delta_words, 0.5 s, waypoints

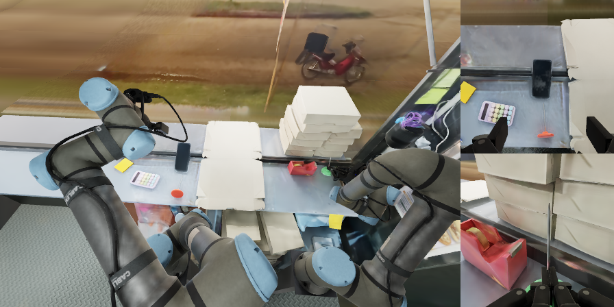R 566 870 590, -48 40 78, 85 0 52, 3. L -296 511 507, 1 87 49, 100 1 -4, 88. Camera 948, 0 78 62, 100 0 0

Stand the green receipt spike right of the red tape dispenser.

R right 1 down 26 away 12 tipaway 0 close 2
